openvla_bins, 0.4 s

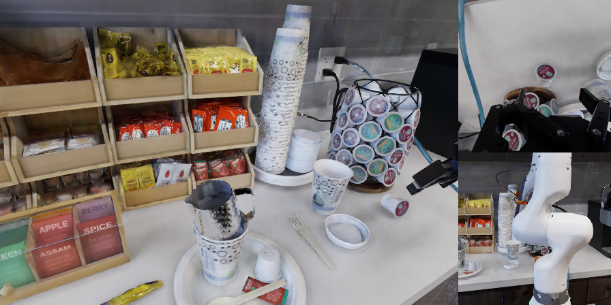R 423 77 587, -18 58 79, -94 12 -30, 89. Camera 436, 4 -88 -48

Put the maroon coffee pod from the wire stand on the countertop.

128 128 128 128 128 128 254
